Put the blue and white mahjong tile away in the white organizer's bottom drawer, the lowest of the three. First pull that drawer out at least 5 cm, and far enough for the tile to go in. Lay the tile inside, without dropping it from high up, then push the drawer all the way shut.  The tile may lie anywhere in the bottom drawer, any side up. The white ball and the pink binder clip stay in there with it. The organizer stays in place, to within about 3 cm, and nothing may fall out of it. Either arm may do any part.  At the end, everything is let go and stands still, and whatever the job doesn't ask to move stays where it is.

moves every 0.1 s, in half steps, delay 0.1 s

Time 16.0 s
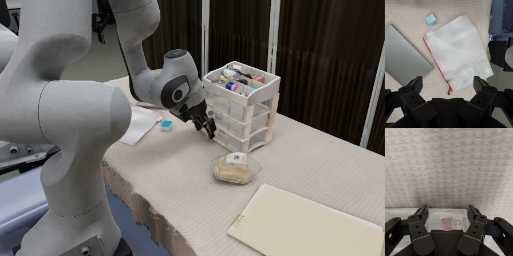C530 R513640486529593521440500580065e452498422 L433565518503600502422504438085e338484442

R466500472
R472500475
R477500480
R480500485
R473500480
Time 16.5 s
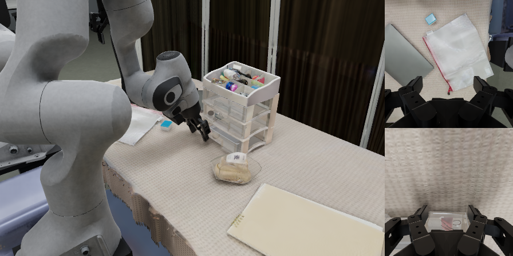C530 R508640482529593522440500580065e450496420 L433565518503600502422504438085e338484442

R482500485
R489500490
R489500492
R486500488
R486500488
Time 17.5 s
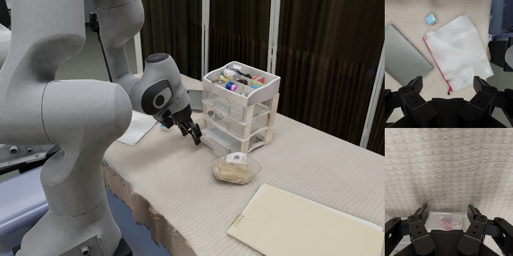C530 R501640477529593522440500580065e447494418 L433565518503600502422504438085e338484442

hold
hold
R500500500500500500520
R500500500500500500520
R484478487495500505520
R467456479493500509513
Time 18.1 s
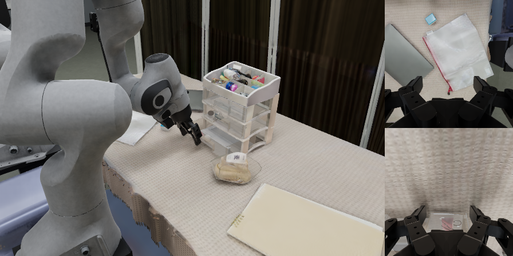C530 R501640476528594521440500580077e446493417 L433565518503600502422504438085e338484442

R448446494492496513500
R447458512490490513500
R458478534488488510500
R460484550490488511500e471504502
R459488554493486509500e476508510
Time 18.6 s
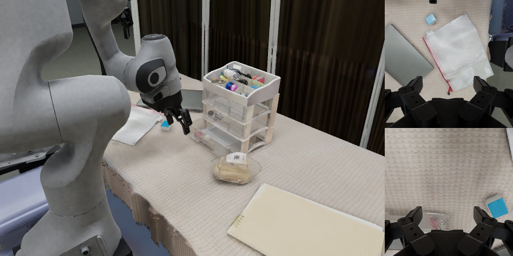C530 R489630478517598514435501576085e438487408 L433565518503600502422504438085e338484442

R463492553493482507500
R468494548493482507500
R475494541495486507500
R486496526497492504500
R487500520498488502500
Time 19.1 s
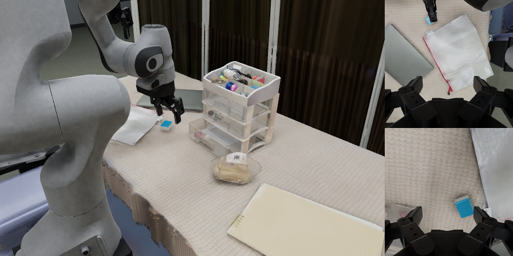C530 R480628490508599510425500566085e435489410 L433565518503600502422504438085e338484442

R487500520496482501500
R488498526498482502500
R493498519498488502500
R496502514500482502500
R496502515500474500500
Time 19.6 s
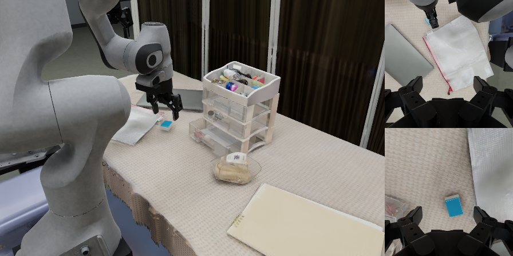C530 R477628495506599509416500554085e435490412 L433565518503600502422504438085e338484442

R497502516500478500500
R498504514500476500500
R496504515500472500500
R500502512500478500500
R499500508500492500500
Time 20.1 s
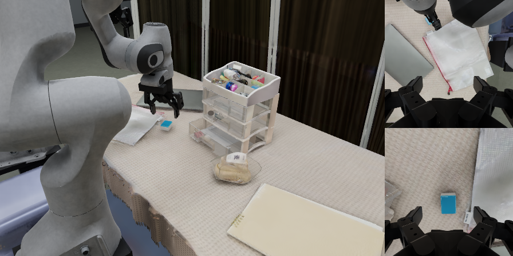C530 R476629498504599509406500533085e437491414 L433565518503600502422504438085e338484442

R499500504
hold
hold
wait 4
R502520502500500500469
R502540502500500500469
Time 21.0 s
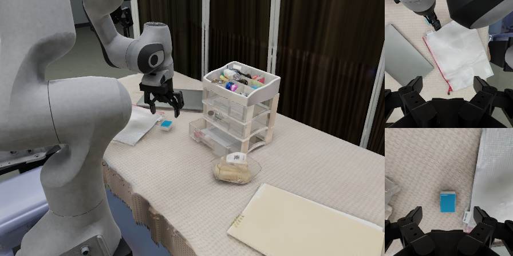C530 R476629499503600509405500532083e437491415 L433565518503600502422504438085e338484442

R503548505502500500473
R501540506502500500483
R501520506502500500493
R501512504
R500504502500500500460
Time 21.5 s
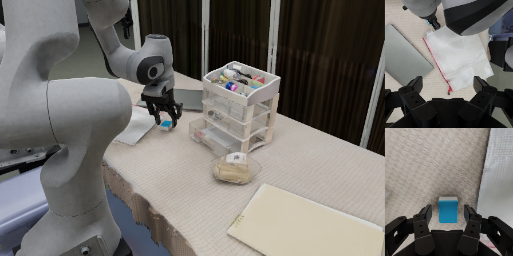C530 R476638499504599509405500532054e437496421 L433565518503600502422504438085e338484442

R500500502500500500460
R500498502500500500460
R500498500500500500460
R500498498500500500468
R500500498500500500470
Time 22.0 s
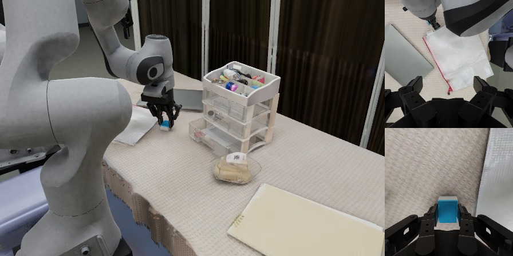C530 R476639500503599510405500532031e437496420 L433565518503600502422504438085e338484442

R500460498500500500470
R499422496500500500470
R504404486502504500490
R516422474502506500490
R538460462503512496490
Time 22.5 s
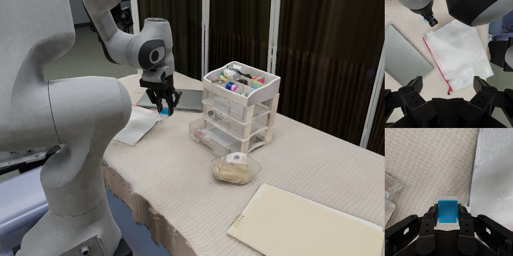C530 R477624499503599511406500534031e438489411 L433565518503600502422504438085e338484442

R545478457505518495490
R538488462505514495490
R537494461507514495490
R543496460507518495490
R553500450507520495490
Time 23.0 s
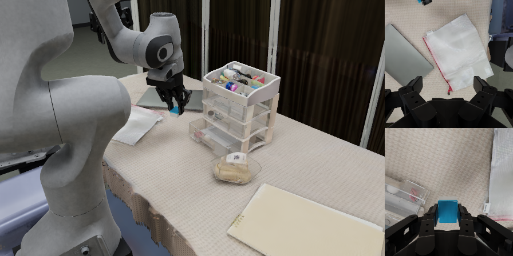C530 R489619489509599514412501547031e441484403 L433565518503600502422504438085e338484442

R531498469505512497490
R531496472507512497490
R540498466507516495490
R555500448507518495490
R531498469505512497490
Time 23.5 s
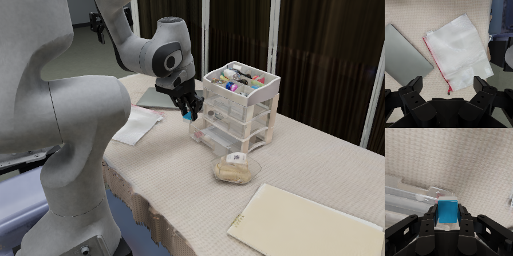C530 R501619478516597517421502561031e444482399 L433565518503600502422504438085e338484442

R530498474505512497490
R540500466507518495490
R552500452507518495490
R534500467505512497490
R523498481504510499490
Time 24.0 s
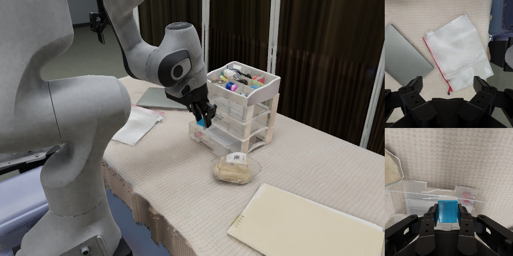C530 R512619468522596519430502572031e447481397 L433565518503600502422504438085e338484442

R523500481505510497490e511498494
R526500474505508497490
R520500479504506499490
R512498490502506498490
R511500494502504498490
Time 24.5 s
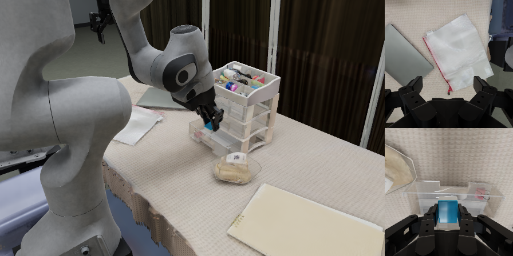C530 R518619463525595520436500577031e450481395 L433565518503600502422504438085e338484442

R509500491502504498490
R512500488502504498490
R510498489502504498490
R507498493
R505500495
